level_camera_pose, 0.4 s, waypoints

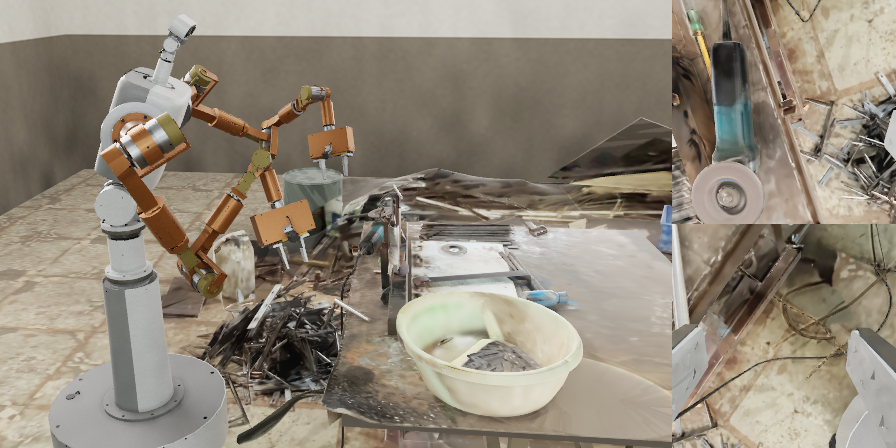R -109 690 1601, 31 91 -27, -86 14 -48, 47. L -4 604 2157, 12 92 -38, -86 29 42, 77. Base. Head 0 36. Camera 856, 0 34 94, 100 0 0
R473673650531591473414514452047 L499651789512592462414529542077 B500500500 E500500

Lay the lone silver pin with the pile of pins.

R473673650530591473414514451046 L499651789513592462414529542076 B519494507
